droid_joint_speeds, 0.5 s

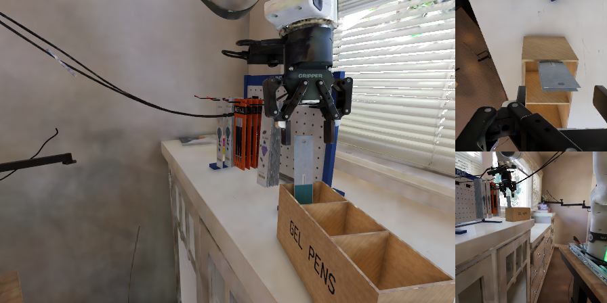R joints -14 6 -8 -101 -11 105 105, 523 -267 180, -11 -16 -98, 83 -56 0, 70. Camera 163 -463 272, 66 70 -27, 73 -68 0

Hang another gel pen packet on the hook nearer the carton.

[-0.03, 0.00, 0.03, 0.00, 0.00, 0.00, 0.00, 0.21]
